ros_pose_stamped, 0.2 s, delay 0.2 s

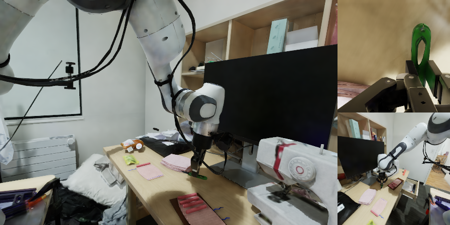R 620 -22 48, -7 12 -99, -84 -54 -1, 16. Camera 206 -477 374, 52 84 -15, 85 -52 3
pose: {position: {x: 0.6196, y: -0.0223, z: 0.0476}, orientation: {x: -0.875, y: 0.480, z: 0.058, w: 0.038}}
gripper: {position: 0.0165}

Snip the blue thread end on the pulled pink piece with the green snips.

pose: {position: {x: 0.6327, y: -0.0295, z: 0.0246}, orientation: {x: -0.876, y: 0.475, z: 0.070, w: 0.037}}
gripper: {position: 0.0004}
